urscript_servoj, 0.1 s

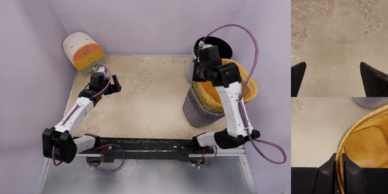R joints 21 79 111 -80 18 17, 280 -241 358, 69 -6 -72, -7 -100 1, 8. L joints -14 68 50 -21 0 -24, 329 207 169, 75 -19 -64, 3 -95 32, 88. Camera -163 13 952, 48 -1 -88, 0 -100 1
servoj([0.3615, 1.3838, 1.9386, -1.3888, 0.3097, 0.3021]) # right
rq_move(232) # right
servoj([-0.2375, 1.1806, 0.8752, -0.3644, 0.0068, -0.4230]) # left
rq_move(0) # left

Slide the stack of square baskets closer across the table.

servoj([0.4932, 1.4103, 2.0086, -1.3711, 0.3253, 0.2922]) # right
rq_move(255) # right
